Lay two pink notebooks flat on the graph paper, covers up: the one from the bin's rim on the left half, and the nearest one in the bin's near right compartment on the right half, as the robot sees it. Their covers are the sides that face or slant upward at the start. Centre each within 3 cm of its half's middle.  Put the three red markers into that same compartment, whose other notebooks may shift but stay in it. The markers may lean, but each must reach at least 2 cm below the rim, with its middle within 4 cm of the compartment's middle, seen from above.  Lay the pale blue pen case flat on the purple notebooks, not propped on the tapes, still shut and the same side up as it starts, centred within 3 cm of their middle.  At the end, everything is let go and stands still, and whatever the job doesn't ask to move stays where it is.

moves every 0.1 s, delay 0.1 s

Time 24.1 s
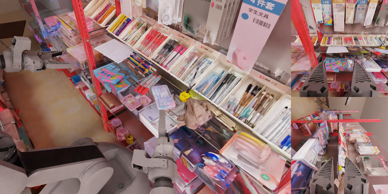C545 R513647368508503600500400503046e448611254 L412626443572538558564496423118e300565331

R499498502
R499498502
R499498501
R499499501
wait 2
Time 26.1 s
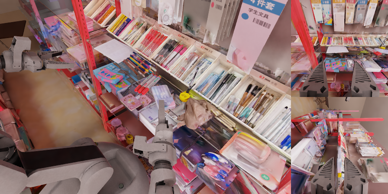C545 R513646381508502600500400502037e450615260 L412626443572538558564496423118e300565331

R501499500500501500490
R500499500500501500490
R501500499500500500490
R501500499500500500490
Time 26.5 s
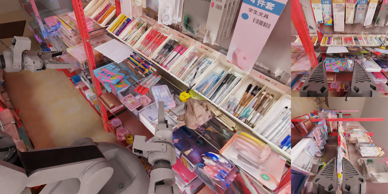C545 R513647381508502600500400502020e449615260 L412626443572538558564496423118e300565331

R501499500500500500490
R500499500500500500491
R500499500500500500495
R500499500500500500495
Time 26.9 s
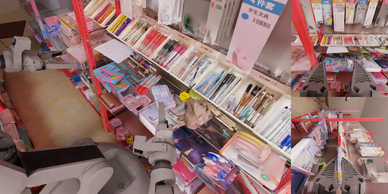C545 R513646381508502600500400502018e450615260 L412626443572538558564496423118e300565331

R500492499500500500495
R500485498500500500505
R498490498
R497499499
